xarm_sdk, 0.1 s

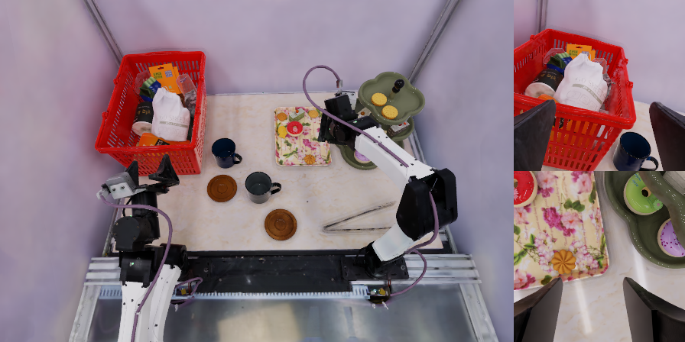R 400 -203 172, 68 -12 -72, -19 -98 -2, 56. L 206 323 345, 94 15 31, 7 -97 25, 86. Camera -170 27 954, 49 3 -87, 0 -100 -4
right.set_servo_cartesian([399.8, -202.5, 171.5, -178.8, -43.6, -11.8])
right.set_gripper_position(554)
left.set_servo_cartesian([206.0, 323.4, 345.3, 38.3, -66.6, 148.5])
left.set_gripper_position(850)

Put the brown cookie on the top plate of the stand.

right.set_servo_cartesian([412.4, -155.7, 112.4, -178.2, -46.4, -3.1])
right.set_gripper_position(548)
left.set_servo_cartesian([206.0, 323.5, 345.5, 38.2, -66.5, 148.6])
